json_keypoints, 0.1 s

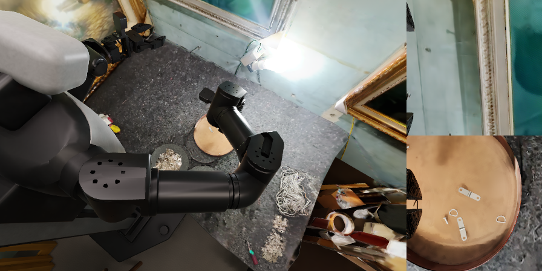R 429 -253 59, 0 0 -100, 100 0 0, 10. L 597 225 243, 96 -14 -23, -15 -99 0, 92. Camera 58 -395 951, 30 21 -93, 57 -82 0
{"right": {"points": [430.0, -253.3, 179.4, 414.5, -253.1, 59.5, 444.4, -253.0, 59.3]}, "left": {"points": [481.2, 241.9, 270.6, 588.3, 169.0, 243.0, 604.8, 280.2, 242.4]}}

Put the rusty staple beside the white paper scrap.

{"right": {"points": [431.2, -253.6, 180.6, 419.8, -253.2, 60.6, 441.6, -253.1, 60.5]}}
